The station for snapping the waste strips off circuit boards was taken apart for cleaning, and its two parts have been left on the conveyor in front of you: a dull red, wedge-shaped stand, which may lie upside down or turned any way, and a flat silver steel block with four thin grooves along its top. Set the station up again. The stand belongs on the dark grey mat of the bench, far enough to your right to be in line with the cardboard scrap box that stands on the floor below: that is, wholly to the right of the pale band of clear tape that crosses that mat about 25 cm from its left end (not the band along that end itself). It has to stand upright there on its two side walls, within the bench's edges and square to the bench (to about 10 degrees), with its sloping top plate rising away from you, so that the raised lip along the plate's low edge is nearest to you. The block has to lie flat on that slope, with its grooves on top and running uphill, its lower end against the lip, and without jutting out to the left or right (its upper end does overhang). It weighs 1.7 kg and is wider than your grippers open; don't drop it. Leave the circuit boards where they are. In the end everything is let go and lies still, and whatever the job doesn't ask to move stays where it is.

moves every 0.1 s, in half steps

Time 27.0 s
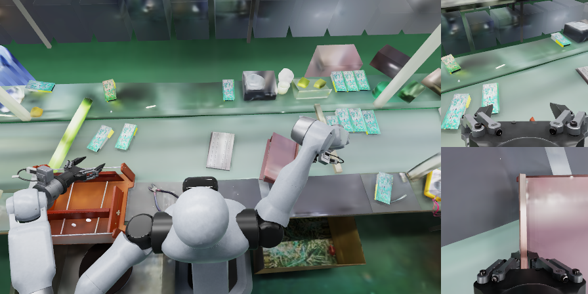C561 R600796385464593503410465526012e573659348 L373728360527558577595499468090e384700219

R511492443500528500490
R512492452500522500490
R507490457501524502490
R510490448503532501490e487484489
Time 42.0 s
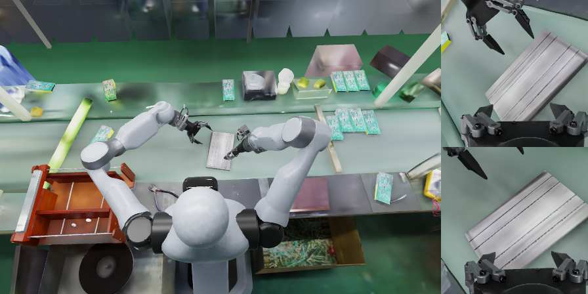C561 R511799403457588520568517571089e568656347 L485788423565576499439551439090e380718353

R496502498 L506526506503510505500
R498502497 L503522505503508505500
R498502497 L504520502502506503500
R498502497 L504516502501506502500
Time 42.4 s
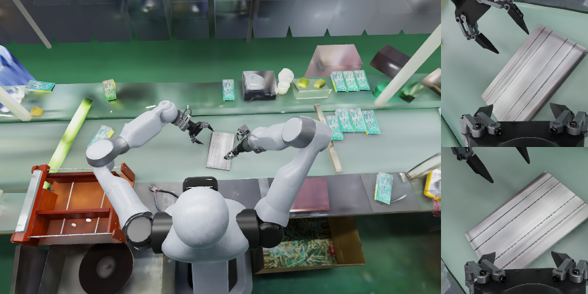C561 R511799403457588520569518571089e568656348 L486792424562578497434551444090e383719356

R498502497 L501516502501506502500
R498502497 L501516502
L503516501502504503500e512492509
L503514501e512490509
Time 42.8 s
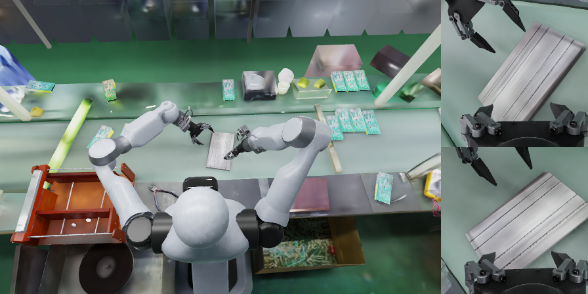C561 R511799403456588520568518571089e569657348 L487795424561579496432550447090e385719357

L499506503
L498502504
hold
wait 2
R500510500 L511510498500508500500
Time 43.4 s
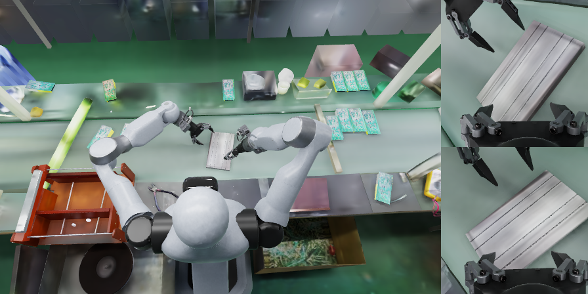C561 R511800403456588520568518571089e569657348 L487795424561579496431550448090e386718358

R501522502499498498500 L520520495500514500500
R504524502 L518524495498512501500
R503522505 L505526497498506501500
R501524506 L503522501
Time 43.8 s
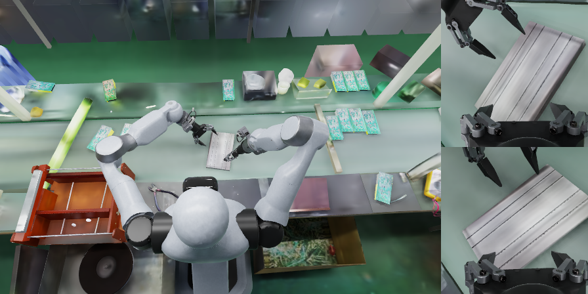C561 R511804403456588519568519571089e568660351 L490799424561579491428550453090e390720361

R502526503e509522516 L503522498
R502522503e511520515 L505518497498502501500
R502520503 L502518496
R501514506 L501514497
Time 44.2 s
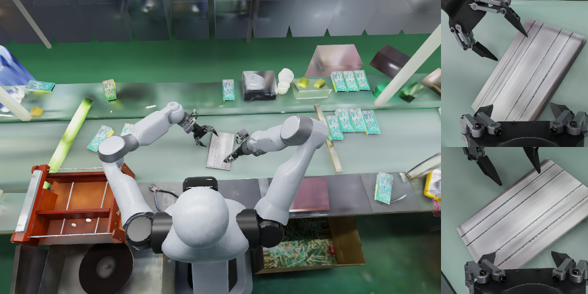C561 R511809403456588519568518571089e569663354 L491802423560579490427550453090e391721361

R503514505 L499514498
R503514505 L500514500
R503516505 L499516498
R504512502 L499514498e504494502
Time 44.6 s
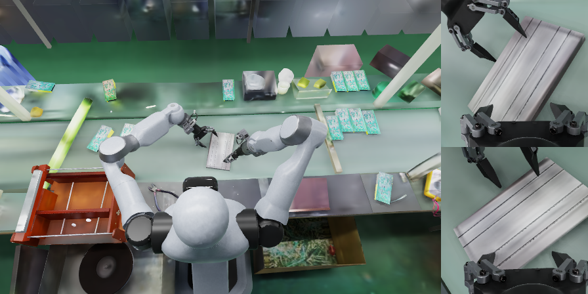C561 R511810404456588519567519571090e570665355 L491804423560579490427550453090e392722362

R504510500 L499508498e504492502
R507516500e501510509 L500502500
R505512501 L503502501
R508512498
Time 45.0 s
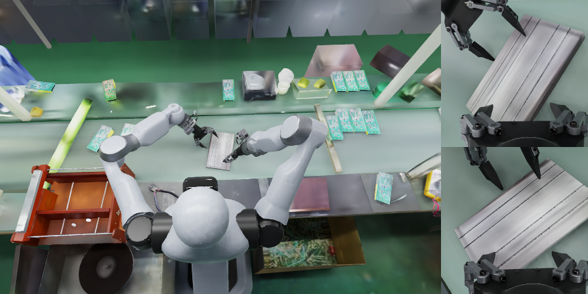C561 R511810404455587519567519572090e570665355 L491805424560579490427550453090e392721362

R509516499e500508507
R507512500 L499504498
R508508498e499506505 L499504498
R500500500500500500500 L500500500
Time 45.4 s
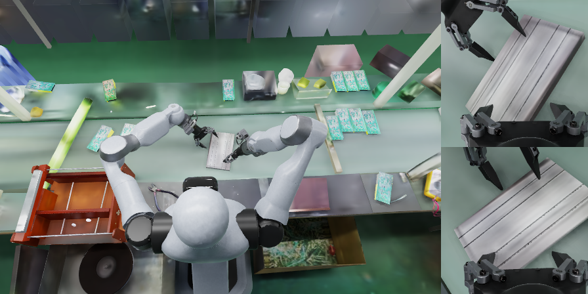C561 R511810404455587519567519572090e570665355 L491805423560579490427550453090e392721362

L500500500
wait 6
R497500499 L503500498
R496500500498502497500 L508498498502502499500
R493502500 L510498497
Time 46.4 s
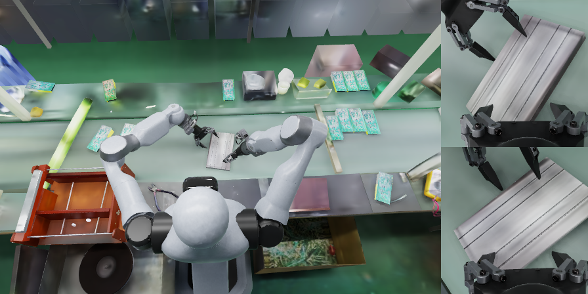C561 R510810404456588519568519571090e570665355 L491805423560579490427550453090e392721362

R492500498 L511498496
R492500498 L511498496
R492502498 L511498498
R489500497 L511496498
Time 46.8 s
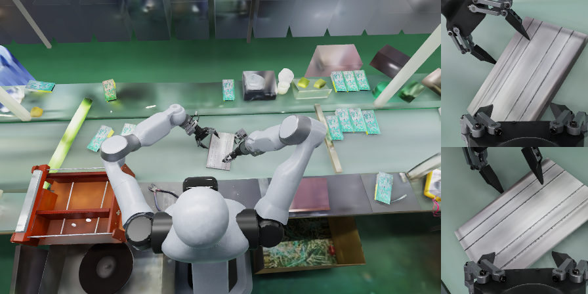C561 R510810404457588519569518570090e569665355 L493805423560579490427550454090e393721362

R487498498501498502500 L511494498
R485498497 L512492498501502497500
R482496497 L517490497
R477494497503496505500 L521486497499502494500e507490505
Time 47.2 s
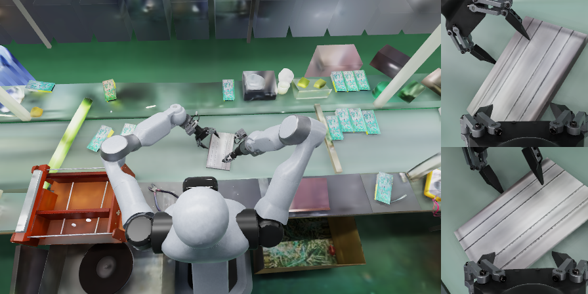C561 R509810404457588519569518570090e569664355 L493805423560579490427550454090e393721362

R474492499501496506500e507504500 L525484495499502494500
R471490498501496506500 L529482495500502493500
R468488497501496506500 L533480493500502493500
R468488497502496508500 L533478493499502491500
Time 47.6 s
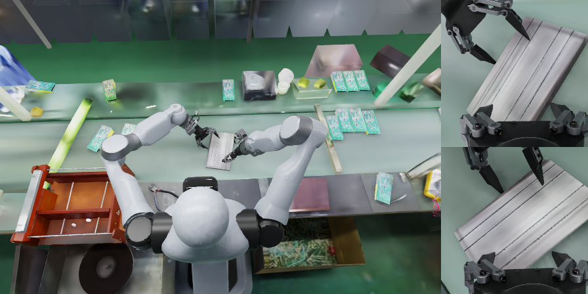C561 R509810404457588519569518570090e570665355 L493805423560579490426549454090e394720363

R464488498502496508500 L535476494501502490500
R462486499502496508500 L539474492500502488500
R460484498502494508500 L542472492500502488500
R458482499503494510500 L545470490500502488500
R458484499503494510500 L545470490500502488500
R460484498503494510500 L543470491500502488500
